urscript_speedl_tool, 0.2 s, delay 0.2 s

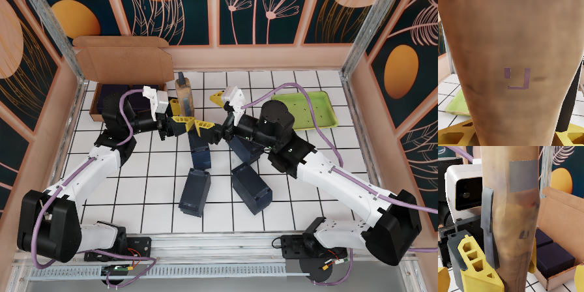R -33 584 434, -90 2 44, 44 0 90, 78. L -80 628 458, 98 -1 21, 20 -4 -98, 36. Camera 939, 0 87 49, 100 0 0

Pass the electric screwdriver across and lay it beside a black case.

speedl(in_tool([0.006, 0.002, 0.031, 0.00, 0.00, 0.00]), a=5) # right
rq_move(40) # right
speedl(in_tool([0.000, 0.000, 0.000, -0.01, 0.00, -0.02]), a=5) # left
rq_move(255) # left
